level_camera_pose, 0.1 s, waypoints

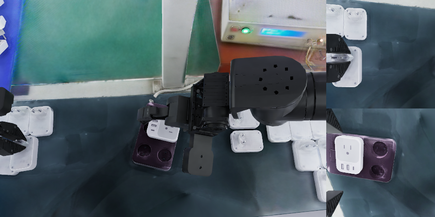R 0 659 185, -33 94 11, -94 -33 7, 103. L -357 648 131, 16 98 -8, 10 -9 -99, 14. Camera 757, 0 95 32, 100 0 0
R500665296467594511406467507103 L411662283516598492510491401014

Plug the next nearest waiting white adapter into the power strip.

R500664296464593512407463505102 L412661284520598492511489401000
